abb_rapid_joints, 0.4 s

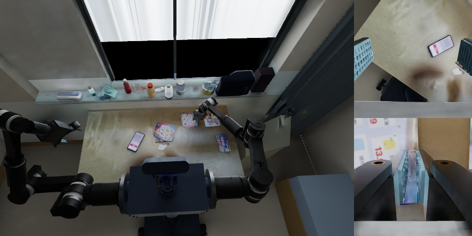R joints -18 77 -41 72 60 33, 621 -238 27, 28 0 -96, 0 -100 0, 8. L joints -57 0 -107 76 -126 117, 301 485 499, 32 -1 -95, 61 -76 21, 84. Camera -133 -28 1413, 49 -3 -87, -5 -100 1
T_ROB_R: MoveAbsJ [-18.2,77.4,-41.1,71.9,60.3,33.2], vmax, fine, tool0;
T_ROB_R: g_MoveTo 8.3;
T_ROB_L: MoveAbsJ [-56.7,0.4,-107.0,75.6,-126.0,117.3], vmax, fine, tool0;
T_ROB_L: g_MoveTo 84.4;

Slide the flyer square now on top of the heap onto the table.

T_ROB_R: MoveAbsJ [-18.2,77.2,-41.3,71.8,60.3,33.4], vmax, fine, tool0;
T_ROB_R: g_MoveTo 42.2;
T_ROB_L: MoveAbsJ [-56.6,0.0,-107.4,75.6,-126.0,117.3], vmax, fine, tool0;
